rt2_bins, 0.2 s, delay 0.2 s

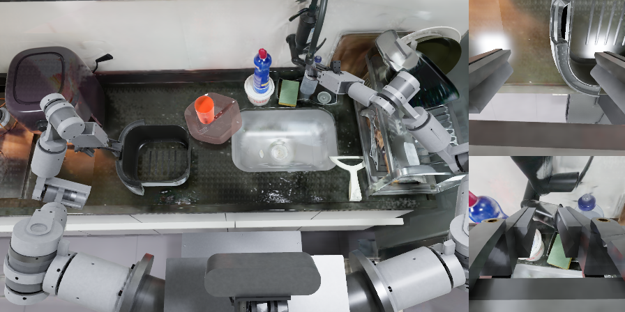R 662 -242 295, 74 33 -58, 18 -93 -31, 23. L 392 468 205, -1 -1 -100, -1 -100 1, 74. Camera -14 37 1298, 34 0 -94, -1 -100 0

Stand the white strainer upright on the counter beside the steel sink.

0 128 129 130 128 127 128 173 128 128 128 128 128 128 1
